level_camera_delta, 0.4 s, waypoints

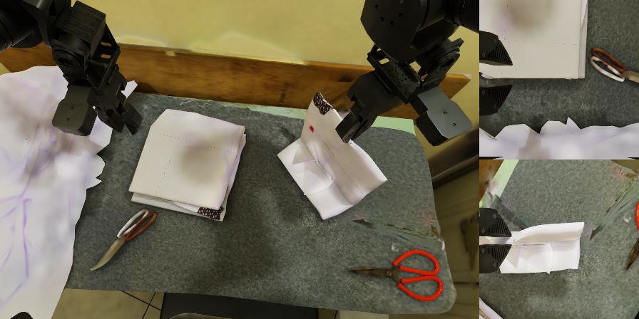R 226 546 283, 0 100 0, -91 -1 -42, 9. L -252 579 320, 0 100 0, -98 0 19, 26. Camera 758, 0 92 38, 100 0 0

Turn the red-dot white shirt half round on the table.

R502501500500501500491 L500500500500500500501
